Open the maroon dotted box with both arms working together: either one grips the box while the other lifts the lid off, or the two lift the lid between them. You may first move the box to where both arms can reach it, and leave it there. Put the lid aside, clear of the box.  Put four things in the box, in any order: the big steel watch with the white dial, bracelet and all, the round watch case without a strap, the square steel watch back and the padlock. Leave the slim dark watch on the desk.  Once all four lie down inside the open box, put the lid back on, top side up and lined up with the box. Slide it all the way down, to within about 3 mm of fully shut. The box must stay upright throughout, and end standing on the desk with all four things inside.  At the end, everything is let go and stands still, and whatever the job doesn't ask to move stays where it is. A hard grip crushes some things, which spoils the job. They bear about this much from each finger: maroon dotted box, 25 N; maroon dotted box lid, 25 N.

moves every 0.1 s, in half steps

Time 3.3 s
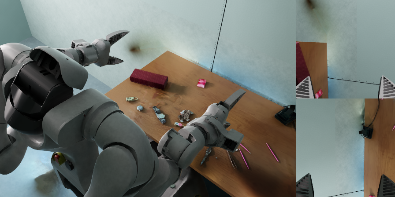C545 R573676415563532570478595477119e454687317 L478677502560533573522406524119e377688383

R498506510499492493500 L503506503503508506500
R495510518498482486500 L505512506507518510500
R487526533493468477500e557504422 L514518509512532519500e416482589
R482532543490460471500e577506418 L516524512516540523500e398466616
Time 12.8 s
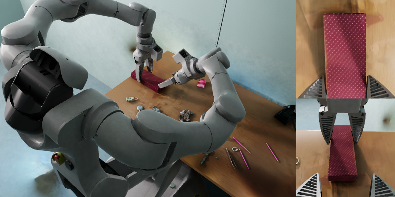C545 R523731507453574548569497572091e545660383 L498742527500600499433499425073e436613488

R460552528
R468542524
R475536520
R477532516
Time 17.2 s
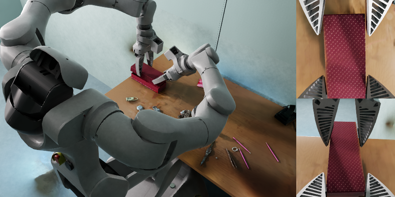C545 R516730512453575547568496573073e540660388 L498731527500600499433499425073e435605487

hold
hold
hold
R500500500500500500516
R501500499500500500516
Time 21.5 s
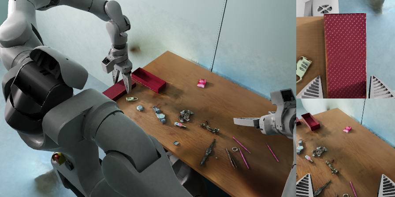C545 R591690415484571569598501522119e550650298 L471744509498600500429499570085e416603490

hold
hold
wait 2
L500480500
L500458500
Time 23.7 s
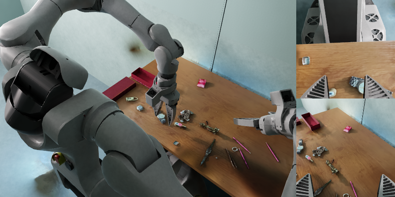C545 R591691415484571569598501522119e550650298 L520733447499600500429499570064e455599476

L568504412500500500494
L562504417500500500494
L546506437500500500494
L532506452500500500494e541494453
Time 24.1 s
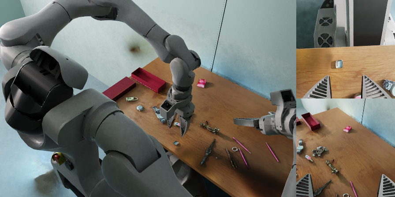C545 R591691415484571569598501522119e550650298 L531733432499600499429500570055e467601466

L515504475500500500494e524488467
L510498496501500499494
L503498500500500500494
L500500500500500500494
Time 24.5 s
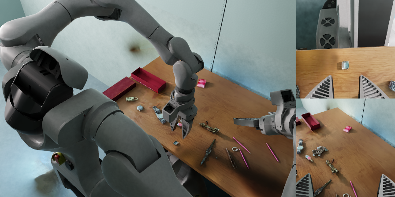C545 R591691415484571569598501522119e550650298 L532733431499600500429500571045e469600463

L499500499500500500494
L499500499500500500494
L500500500500498500494
L500500500500498500494
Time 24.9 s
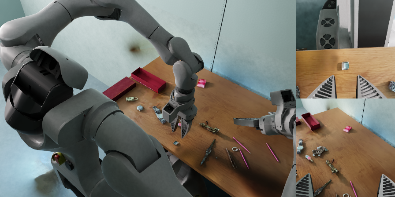C545 R591691415484571569598501522119e550650298 L532733431499600499429500571036e469600463

hold
hold
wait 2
L495518491
L487536482500496500500
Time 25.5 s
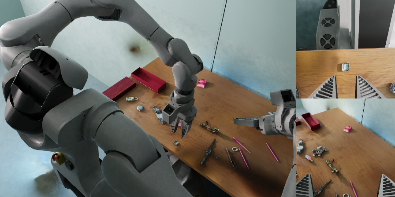C545 R591691415484571569598501522119e550650298 L532735430499600499428500570034e470600462

L485546484500494500500
L489550488
L496540493e514514485
L499528496e514508485
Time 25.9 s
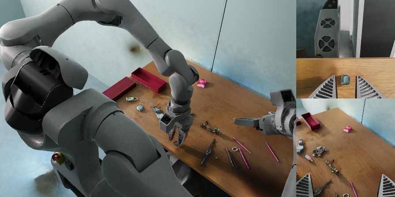C545 R591691415484571569598501522119e550650298 L530744428499600499427500568034e472604461

L504514499
L501512499
L500508500
L501504501
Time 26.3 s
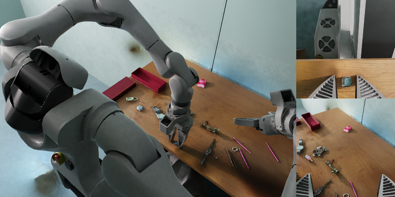C545 R591691415484571569598501522119e550650298 L530746427499600499427500568034e473605460

hold
hold
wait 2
L501504501
L500502500500500500495
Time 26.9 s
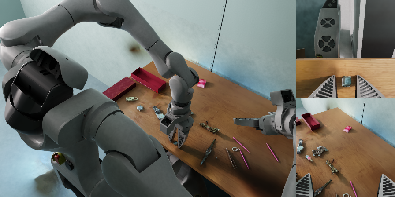C545 R591691415484571569598501522119e550650298 L530746427499600500427500568034e473605460

L500502500500500500495
L500502500500500500490
L501500499500500500490
L500498500500500500490
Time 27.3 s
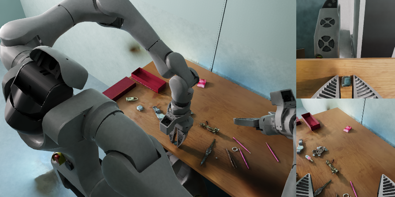C545 R591691415484571569598501522119e550650298 L530746427499600500427499568020e473605460

L500498500500500500490
L500498500500500500491
L500498500500500500492
L500498500500500500495
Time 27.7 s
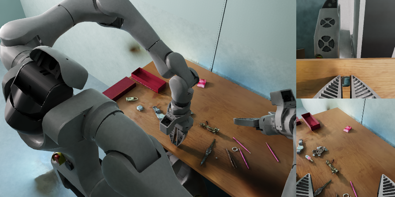C545 R591691415484571569598501522119e550650298 L530746427499600500427499568015e473605460

L500498500500500500495
L500478500500500500505
L500456500
L500436503
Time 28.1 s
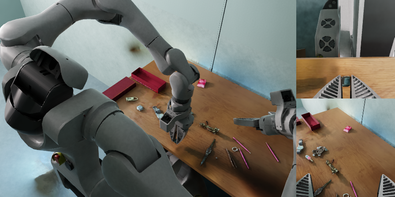C545 R591691415484571569598501522119e550650298 L530740427499600500427499568015e471602461

L498428507
L491444541
L483464574501500499500
L476484602503498497500e459468532
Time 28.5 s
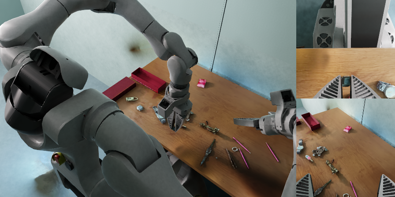C545 R591691415484571569598501522119e550650298 L527731437499600500426499568015e465594466

L476496611504498496500e457476533
L477494615
L474498612503500497500
L475498616
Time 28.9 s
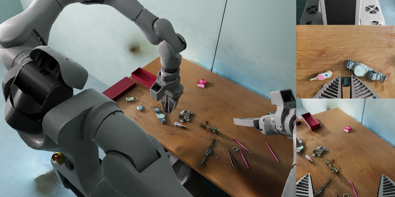C545 R591691415484571569598501522119e550650298 L522731460501600503426499567015e456592472

L474498615502498496500
L474500618
L473500616503498497500
L471500615
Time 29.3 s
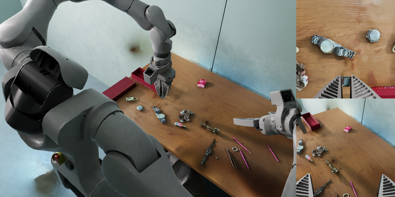C545 R591691415484571569598501522119e550650298 L517731484504600505425499567015e449593478

L471500612503498497500
L470502613
L468504614501498499500
L469506603501498499500e485528516
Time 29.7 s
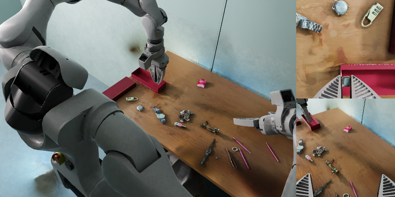C545 R591691415484571569598501522119e550650298 L513730508506599508425499566015e445596481

L470506592501498499500e489528515
L477508564
L483506547
L492504521
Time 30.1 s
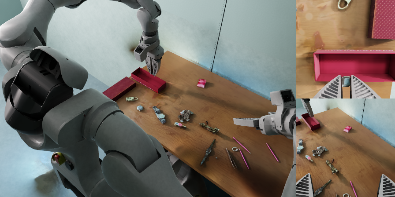C545 R591691415484571569598501522119e550650298 L509731521507599509424499565015e445599482

L496504501
L500502494
L499502496
L499502496
L499502496
hold
